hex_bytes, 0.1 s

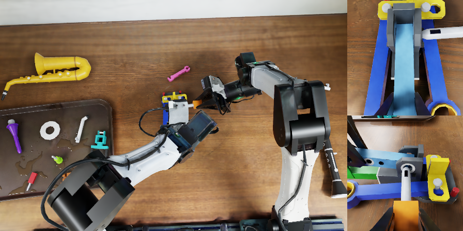R 82 838 365, -89 43 -15, -15 2 99, 22. L 9 835 286, -8 81 58, 99 1 12, 17. Camera 890, 0 93 36, 100 0 0

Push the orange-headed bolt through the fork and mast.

800800800800800800E65800800800800800800FA7
